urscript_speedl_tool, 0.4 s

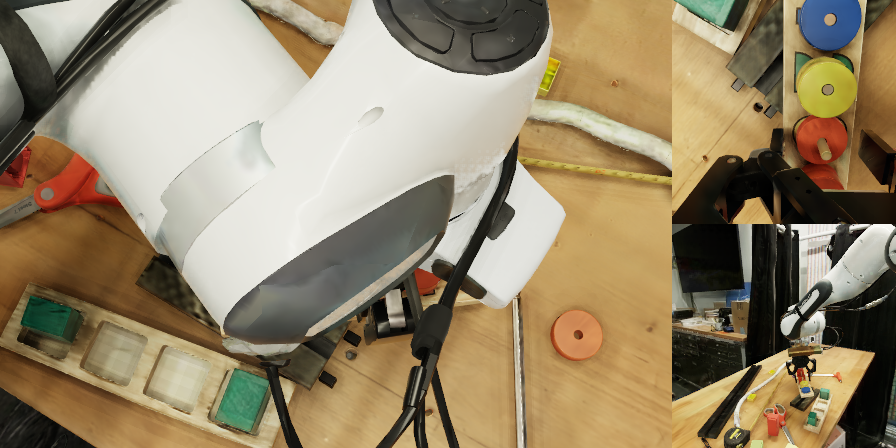R 21 638 139, -8 99 -10, -15 8 99, 54. Camera 677, 0 96 27, 100 0 0

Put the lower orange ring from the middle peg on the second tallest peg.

speedl(in_tool([-0.003, 0.002, 0.000, 0.00, -0.02, 0.00]), a=5)
rq_move(93)
